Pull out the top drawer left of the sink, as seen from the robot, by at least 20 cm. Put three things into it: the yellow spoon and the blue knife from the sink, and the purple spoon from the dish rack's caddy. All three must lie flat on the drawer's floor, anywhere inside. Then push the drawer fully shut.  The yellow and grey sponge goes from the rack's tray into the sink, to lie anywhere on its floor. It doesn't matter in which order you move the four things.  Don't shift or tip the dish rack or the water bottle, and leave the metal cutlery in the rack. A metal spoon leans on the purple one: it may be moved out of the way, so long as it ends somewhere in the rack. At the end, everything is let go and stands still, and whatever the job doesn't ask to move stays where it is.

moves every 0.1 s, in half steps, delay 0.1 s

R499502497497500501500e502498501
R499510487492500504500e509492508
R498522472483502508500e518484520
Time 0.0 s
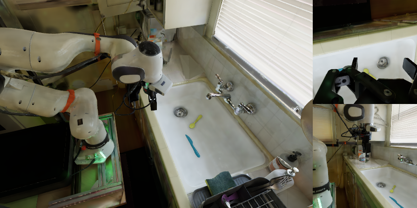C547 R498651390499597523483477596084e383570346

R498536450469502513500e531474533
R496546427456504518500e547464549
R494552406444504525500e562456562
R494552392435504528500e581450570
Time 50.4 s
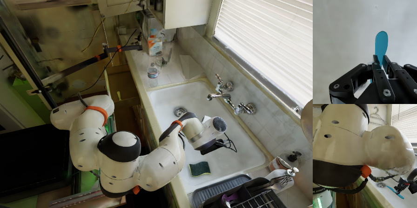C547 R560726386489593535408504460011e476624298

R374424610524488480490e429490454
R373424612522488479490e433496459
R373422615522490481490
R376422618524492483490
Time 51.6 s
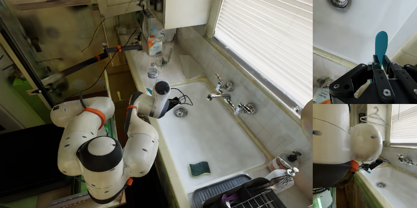C547 R502696439494583556420529448011e469620294

R375448626504504498490
R378454622501506498490e593452602
R377468617499510502490e595452620
R373480615495512507490
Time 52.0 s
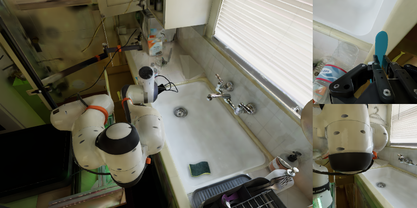C547 R481688458493582557419529449011e482618306

R372504609492518516490
R376522607488524521490
R382544606485528526490
R385560605482530529490
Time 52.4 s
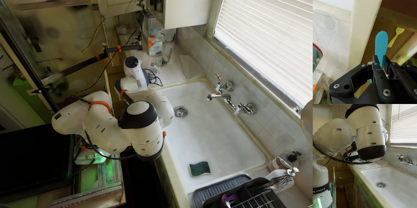C547 R459687473487583554413517453011e496616327

R397586604481526531490
R406602605482522529490
R425624603485518526490
R432636604486514524490
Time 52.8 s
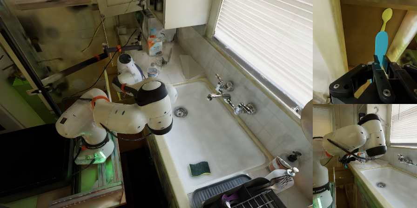C547 R441699486480586546408499462011e505620354

R454652585488510507490
R472662566490510490490
R496662541490508472490
R513656521491508460490
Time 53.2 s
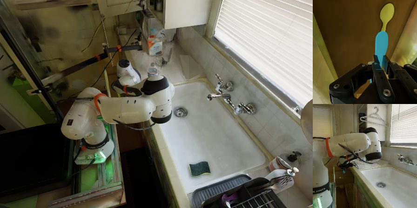C547 R434722496480590539406495465011e506630375

R517628514495506465490
R515604513498506474490e478512572
R513580513502506487490e483512554
R513570513503504492490
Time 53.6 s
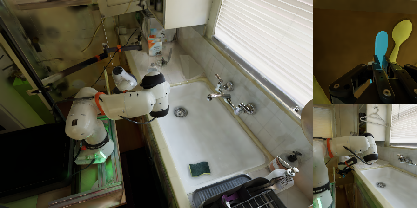C547 R435742496495594535406508466011e503636387

R508546513505504496490
R503526514506502499490
R495512514506502502517
R494504513506502502517
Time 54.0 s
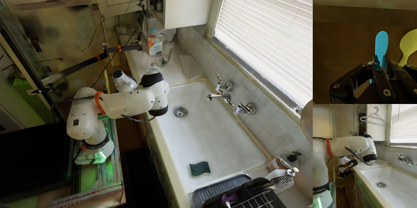C547 R437749496499594534406511467011e502637391

R494504513506502502517
R494504513506502502509
R493504510505502503500
R495504507
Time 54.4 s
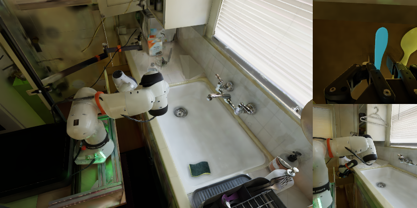C547 R436749497499594535406511468028e502637391

R498502503
hold
hold
hold
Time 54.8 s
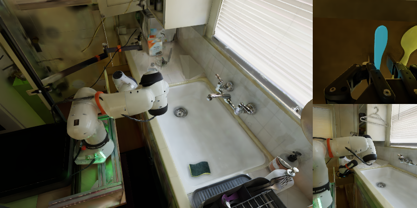C547 R436749498498593536406510469028e502638392

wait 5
R499474502
R498450503
R505420472491498506500
R514400430480498511500
R533382387476494507500
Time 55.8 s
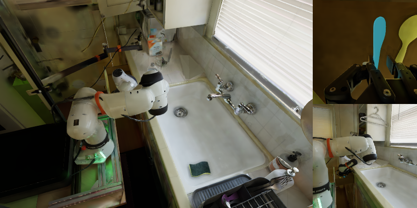C547 R434744499495593536405507469028e502635390

R550372360476492503500
R559364346478492497500
R562362341481492492500
R568370340482492488500
